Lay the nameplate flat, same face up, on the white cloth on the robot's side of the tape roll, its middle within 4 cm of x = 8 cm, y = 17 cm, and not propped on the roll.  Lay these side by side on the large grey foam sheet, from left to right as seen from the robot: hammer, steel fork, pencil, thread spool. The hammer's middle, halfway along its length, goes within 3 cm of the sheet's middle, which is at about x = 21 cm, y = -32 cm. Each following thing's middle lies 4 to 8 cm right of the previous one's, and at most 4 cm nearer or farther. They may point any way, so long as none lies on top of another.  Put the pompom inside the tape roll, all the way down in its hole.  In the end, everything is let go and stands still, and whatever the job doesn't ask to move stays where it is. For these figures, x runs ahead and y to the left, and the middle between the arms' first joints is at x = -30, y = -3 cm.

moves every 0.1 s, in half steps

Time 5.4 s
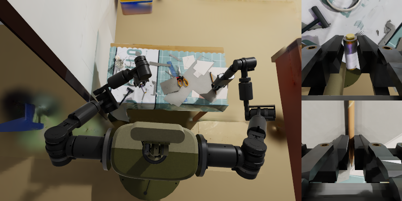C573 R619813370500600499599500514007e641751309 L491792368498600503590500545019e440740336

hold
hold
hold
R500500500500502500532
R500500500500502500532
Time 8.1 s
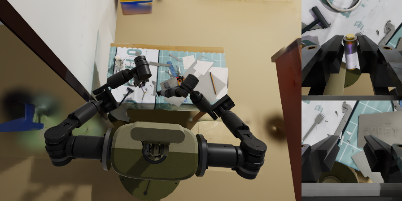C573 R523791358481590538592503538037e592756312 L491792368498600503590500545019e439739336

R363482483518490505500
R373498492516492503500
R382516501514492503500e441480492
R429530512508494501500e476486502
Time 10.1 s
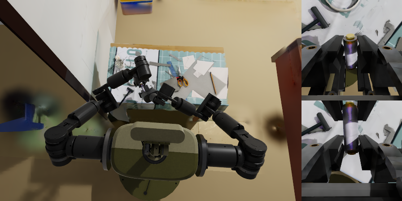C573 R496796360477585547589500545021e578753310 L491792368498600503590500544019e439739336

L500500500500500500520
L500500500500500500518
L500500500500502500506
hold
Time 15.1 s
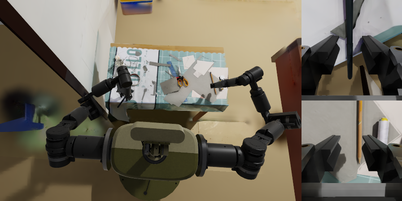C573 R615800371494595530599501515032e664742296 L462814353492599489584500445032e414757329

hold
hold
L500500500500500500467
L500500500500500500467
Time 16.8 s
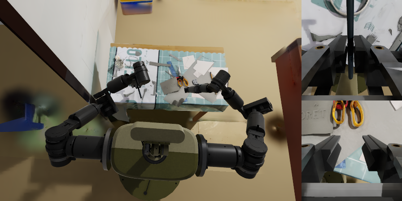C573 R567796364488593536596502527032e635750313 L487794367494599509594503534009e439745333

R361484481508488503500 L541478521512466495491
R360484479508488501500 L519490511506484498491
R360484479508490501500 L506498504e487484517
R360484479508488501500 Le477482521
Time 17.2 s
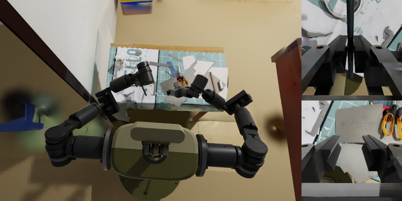C573 R538793360484590540594502535032e612750319 L490792370494599512590500544009e442742333

R360484479508488501500
R360484477508490501500
R360484477508490503500
R371500488506490504500
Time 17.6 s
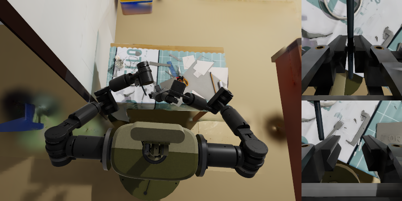C573 R510790356480588543591501541032e590747319 L491792370494599513590500544009e440741335

R380518498506490502500e419480487 Le487486513
R429532510504494500500e457490493 Le487486515
R469538518
R495526512
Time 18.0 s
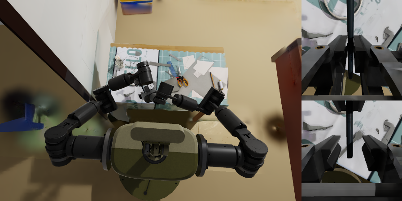C573 R497797358478587545590500544032e581746317 L490792370494599512590500544009e439740336

R498506502
hold
hold
hold
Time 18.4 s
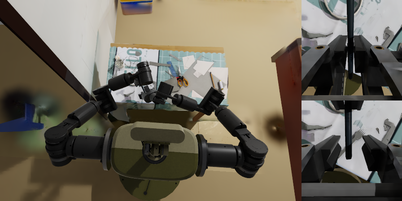C573 R497797358478587545590500544032e582746317 L490792370493599512590500544009e439740336

hold
hold
R500500500500500500467
R500500500500500500467
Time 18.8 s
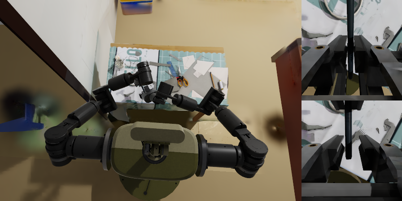C573 R497797358478587545590500544016e582746317 L491792370494599513590500544009e439740336

R500500500500500500478
R500500502500500500491
R500500500500500500491
R500500500500500500491
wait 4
L500500500500500500521
L500498500500500500521
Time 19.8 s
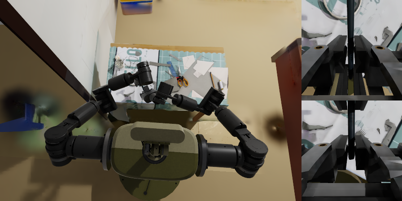C573 R496797358478587545590500544010e581746317 L491792370494599513590500544017e439739336

L500500498500498500519
L500500500500498500506
hold
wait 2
R515506487 L502480498
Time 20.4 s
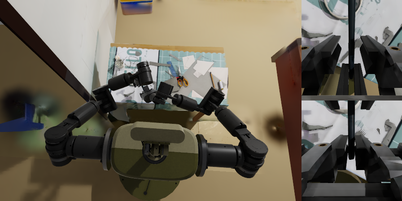C573 R497797358478587545590500544010e583747317 L490791370493599512590500544028e439738336

R533508476 L504460494
R573512487496500498491 L507432488496516500500
R606512503492498497491 L511414481490534501500
R627510516492498495491 L515480479482556501500e487454523
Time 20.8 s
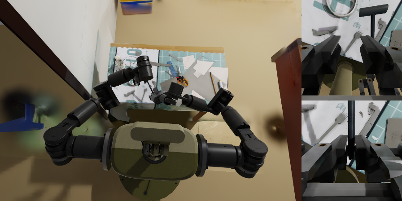C573 R514800356479589541589500546010e597750318 L493779367495600508597503526028e441732339

R632508522492498493491 L515554479478572499500e471488516
R634508526490498493491 L507598482480566499500
R632506526490498495491 L509614481484556497500
R634506526492500495491 L505590486488538497500
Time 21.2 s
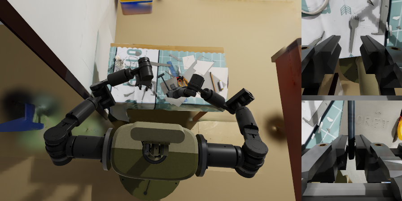C573 R542801360483593534588499548010e620748319 L495798363497600496598502479028e437734340

R634506526492500495491 L503560492492524497500
R634506526490498495491 L500528496496512498500
R632506526490498495491 L500506498e509512491
R632506526490498497491 Le511510491
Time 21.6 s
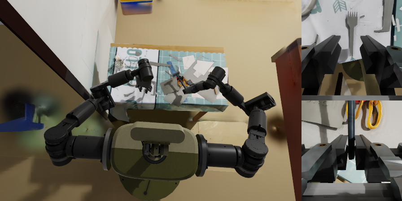C573 R569803365485595526586499551010e641743314 L495803362498600494596500472028e436737338

R634506526490498497491
R632512524492500495491
R628516522492500495491
R585536515494500496491
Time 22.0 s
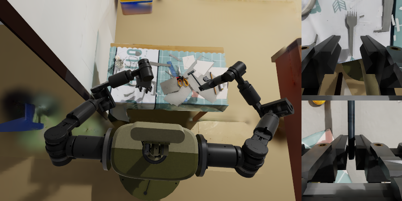C573 R595806370488597520586499552010e655739307 L495803362498600494596500472028e437738338

R543554507
R514544501
R504528500
R500514500
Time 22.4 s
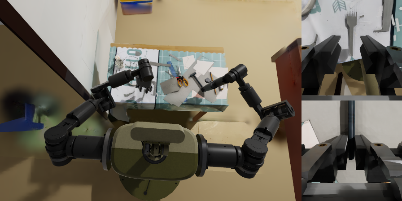C573 R599813370489597519586500551010e657741304 L495803362498600494596500472028e437738338

hold
hold
hold
R498500500498500500517
R500500500498500500517
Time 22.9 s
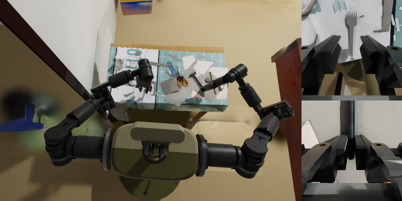C573 R598813371488597519586500551015e657741304 L495803362498600494596500472028e437738338

R500500500500500500516
R500500502500500500506
hold
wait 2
R500480500 L502516500
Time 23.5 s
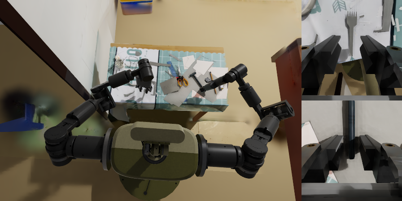C573 R599813371488598519586500552024e657740305 L495804362498600494596500471028e437738338

R500458500 L502532500500502500500
R472444496504500502500 L502546498
R443436492506502504500 L502552498500502500500
R441460492506500504500 L500538498
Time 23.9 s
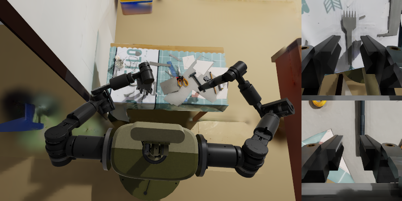C573 R591802370487597522586500551024e655738308 L496813362498600493595500470028e436741336

R449484493 L498522498e507520486
R474494498 L500510500e509514487
R492498499 L500504498
hold
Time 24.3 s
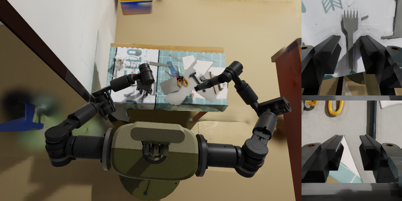C573 R586801369486596523586500551024e652738310 L495815362498600494595500470028e437744334

hold
L500500500500500500472
L500500500500500500472
L500500500500500500482
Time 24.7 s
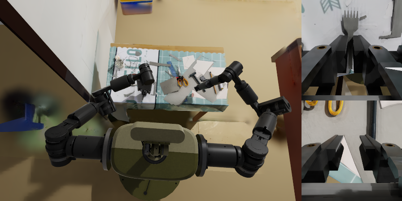C573 R586801369486596523586500551024e652739310 L496814362498600494595500470007e437744334

L500500500500500500494
L500500500500500500494
L500500500500500500494
R478498497504502502500 L500478500
R455496493506502504500 L500456500500496502494
R415490485508500503500 L493438512508462503494
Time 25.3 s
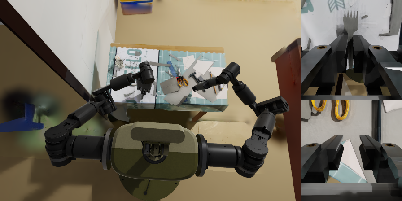C573 R580800368486595526587500549024e649740312 L495809362497600495597502477007e438742335

R385486481510502505500 L489428521514430503494
R364484478514500507500 L485438523516422501494
R362484479514502507500 L485450523516420499494
R360482477514502507500 L489466517512442499494
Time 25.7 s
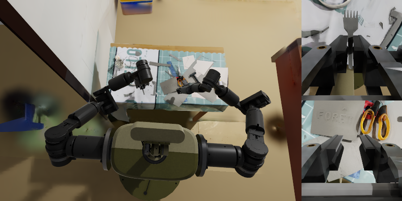C573 R553797364482592536588499547024e630745318 L492797367497600504594502533007e439742335

R358482477514500507500 L495478512508462499494e495490508
R358482477512500507500 L496490506504482500494e489486513
R360482477513502509500 L498496502
R360482475515502509500
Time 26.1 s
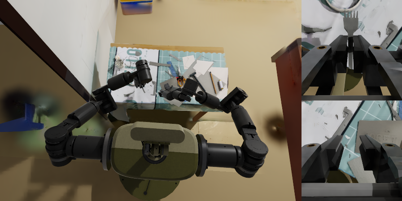C573 R523793360478586545589500545024e606748320 L491795368496600507590500544007e438741336

R358482475514502507500
R367498488512500507500
R378514500510500507500 Le491488511
R427530513504500504500 Le489488511
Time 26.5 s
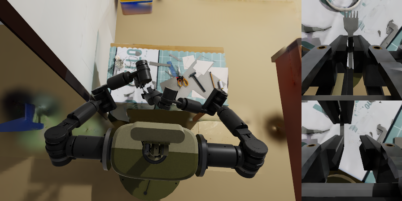C573 R498794358474581552590500544024e587749317 L491795368496600506590500544007e437740336

R465536518
R493524514
R498506504
hold
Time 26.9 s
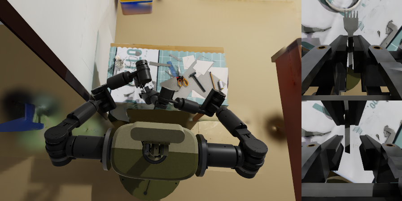C573 R496799361474581552590500544024e585749316 L491795368496600507590500544007e437739337

hold
hold
hold
hold
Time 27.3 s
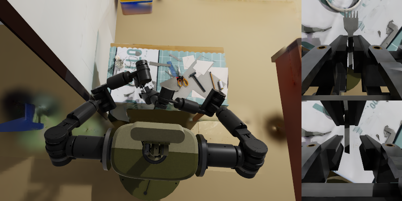C573 R496799361474581552590500544024e585749316 L491795368496600507590500544007e437739337

R496500496500500500475
R492500495500500500475
R494500496500500500484
R498500500500500500493
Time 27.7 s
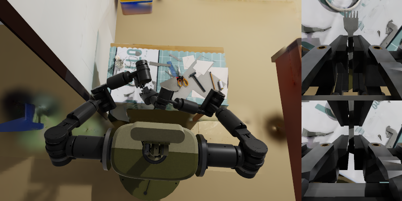C573 R495798360474581552590500544007e584749315 L491795368497600507590500544007e437739337

R500500500500500500494
R500500500500500500494
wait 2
L500500500500500500540
L500500500500500500540
L500500500500500500540
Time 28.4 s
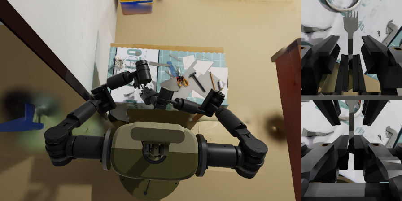C573 R495798360474581552590500544007e584749315 L491795368496600507590500544038e437739337

L500500500500500500525
L500500500498500500512
L500500500500500500506
hold
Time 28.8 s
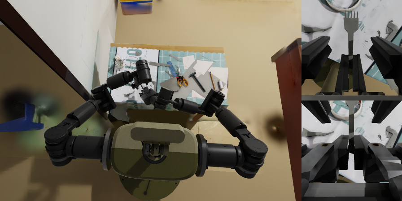C573 R495798360474581552590500544007e584749315 L491794368497600506590500544055e437739337

hold
hold
hold
R515504487 L500482500
R531508476 L502462498
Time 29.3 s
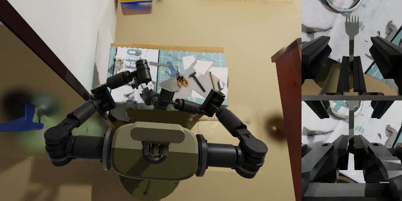C573 R496798359474581552590500544007e587750315 L491792368496600507590500544055e437738338

R571512490498502498494 L485448519502500502500
R604510503496504498494 L468444540504498504500
R625510518494504496494 L446466573510496505500
R630506526494504496494 L430490595512496507500e448468527
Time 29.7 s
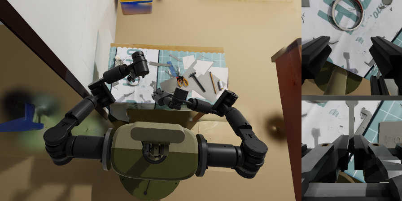C573 R518801359476583550590501543007e605752317 L483784379493599511589501545055e434731342

R632504528494504496494 L418500603512494507500e445472523
R632506528494504496494 L420498603514494507500
R632506528494506496494 L420500603514494507500
R632504528494506498494 L420498603514496507500
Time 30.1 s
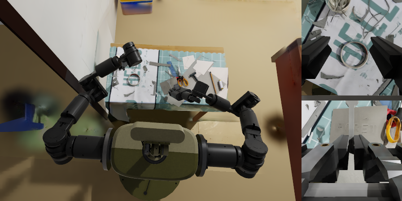C573 R545802364479586546592500540007e629749315 L467784400488597520588501548055e424726345

R632504528494504498494 L420498601514496507500
R634504528494504496494e616454471 L422498601512494507500e484486505
R632504528494504496494e608450465 L424510599512494507500e492492502
R632502530494504496494 L428520597514496507500
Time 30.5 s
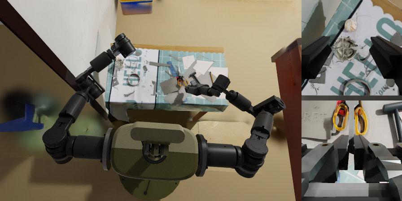C573 R572802370482589543592500539007e652741308 L451786421482594529586501551055e420724347

R632504528494506498494 L454560559508498503500
R632502526494506498494 L481594521
R630508526494506496494 L498584502
R626514526494506496494 L500556500
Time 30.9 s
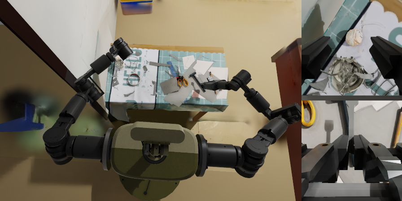C573 R599804376485591539593500536007e666734298 L446801427481593531586500552055e419729345

R583534517 L500526500e509520491
R543554507 L500506500e508512494
R514546499
R504528498
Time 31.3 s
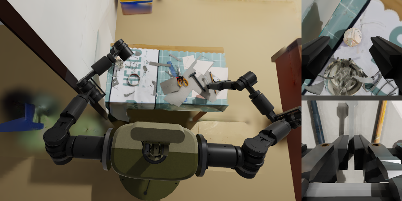C573 R608812377486591538594500534007e670734294 L446803427481593531586500552055e420731344

R500512500
hold
hold
hold
R500500500500500500517
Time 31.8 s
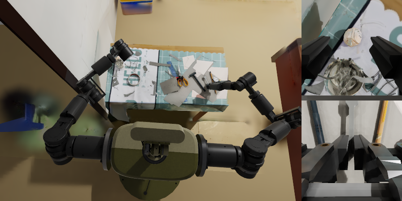C573 R608813377486591538594500535007e669735293 L446803427481593531586500552055e420731344

R500500500500500500517
R500500500500500500516
R500500500500500500506
hold
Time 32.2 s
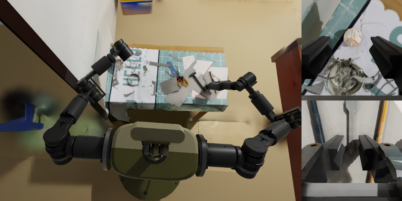C573 R608813377486591539594500535021e669734294 L446803427481593531586500552055e420731344

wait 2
R500480500 L500504502498500496500
R500462500 L498508504495500490500
R463450490490498505500 L497514508491500481500
R431444480481498509500 L495520510488500473500
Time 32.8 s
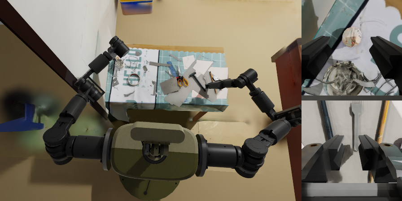C573 R604806375484593533594504535021e667733297 L446805428490596527586494551055e418729345

R400464476475496514500 L497528514490500475500
R390492471473494516500 L497536514491500479500
R412500475479496513500 L501530510495500488500
R443500484485498509500 L502520506
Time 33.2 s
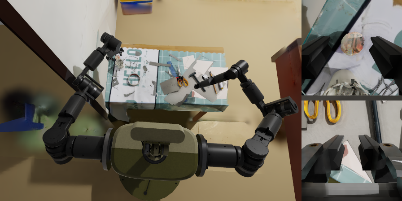C573 R584803370474595517591519536021e657734308 L445811431502598522585487552055e417726346

R474500494492498502500 L502510502
R492500499
hold
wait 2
R500500500500500500495 L502500500500500500495
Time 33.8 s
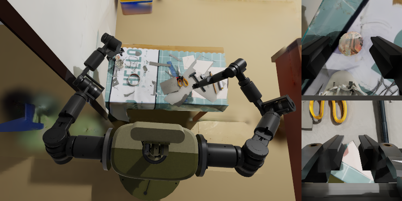C573 R582803370473595515591520536021e655735310 L445812431502598522585486552055e417726346

R500500500500500500495 L500500500500500500495
R500500500500500500495 L500500500500500500495
R500500500500500500492 L500500500500500500492
R500500500500500500493 L500500500500500500492
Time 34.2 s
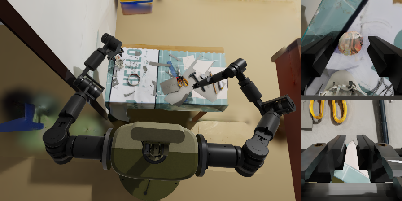C573 R582803370473595515591520536012e655735310 L445812431502598522585486551045e417726346

R500500500500500500494 L500500500500500500492
R500500500500500500495 L500500500500500500492
R500500500500500500495 L500500500500500500492
R500500500500500500495 L500500500500500500492
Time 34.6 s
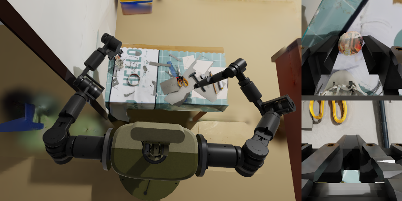C573 R582803370473595515591520536000e655735310 L445812431502598522585486551033e417726346

L500500500500500500492
L500500500500500500492
L500500500500500500492
L500500500500500500492
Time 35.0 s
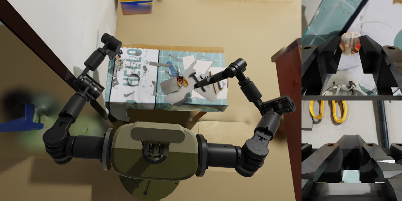C573 R582803370473595515591520536000e655735310 L445812431502598522585486551023e417726346

L500500500500500500495
L500500500500500500492
L500500500500500500495
L500500500500500500495
